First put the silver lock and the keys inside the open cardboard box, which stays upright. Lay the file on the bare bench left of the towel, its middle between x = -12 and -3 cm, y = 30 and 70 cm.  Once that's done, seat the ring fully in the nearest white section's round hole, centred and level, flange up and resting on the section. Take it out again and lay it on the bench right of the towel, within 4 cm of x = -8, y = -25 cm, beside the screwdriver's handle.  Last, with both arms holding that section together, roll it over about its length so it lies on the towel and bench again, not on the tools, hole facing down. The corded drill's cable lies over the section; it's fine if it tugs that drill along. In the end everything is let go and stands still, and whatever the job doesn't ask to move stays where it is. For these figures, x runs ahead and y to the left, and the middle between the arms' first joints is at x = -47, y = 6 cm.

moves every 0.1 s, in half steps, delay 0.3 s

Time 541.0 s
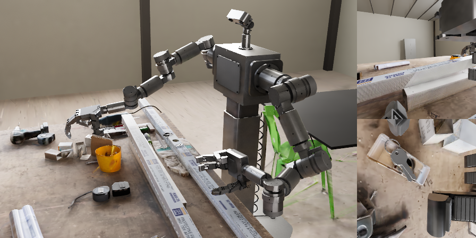C519 R382693737498599484593496464112e486623785 L529678594412537469457468585129e615670593

R497502497498498499500
R499506496496496499500
R501504498
hold
hold
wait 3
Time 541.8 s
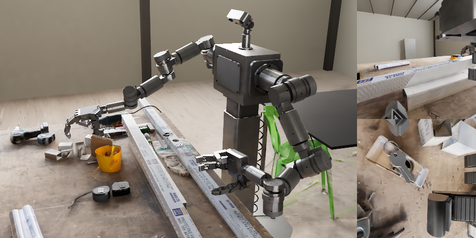C519 R382692737498598483594496466112e487623784 L529678594412537469457468585129e615670593

hold
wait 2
Re490508524
Re481522548
R496500505e485540556
R494494504e494552549
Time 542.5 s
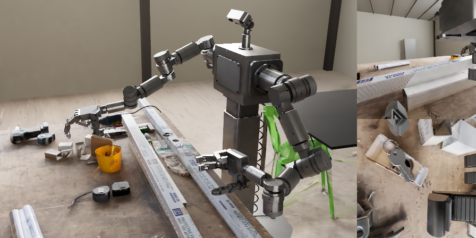C519 R382692737498598483594496466112e487623784 L529678594412537469457468585129e615670593

R485488520502502505500e503562546
R472484537506504508500e507560541
R466480548509504512500
R467478546511504512500
R476482532508502507500
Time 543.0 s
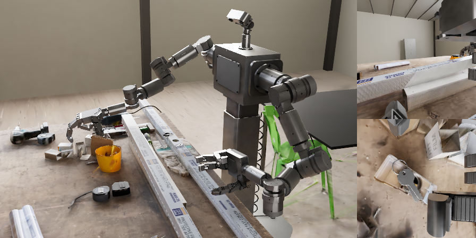C519 R386695731503598478594490468112e485631792 L529678594412537469457468585129e615670593

R485488520
R485488518
R487490519502502505500
R488484509
R489486507
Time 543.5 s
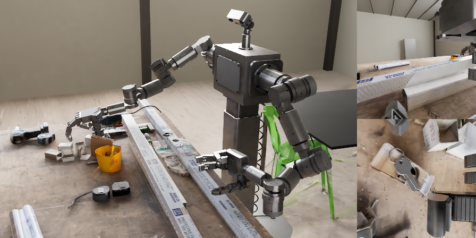C519 R384694735501598482594494468112e485634794 L529678594412537469457468585129e615670593

R492490504
R496494501
R498496499
hold
hold
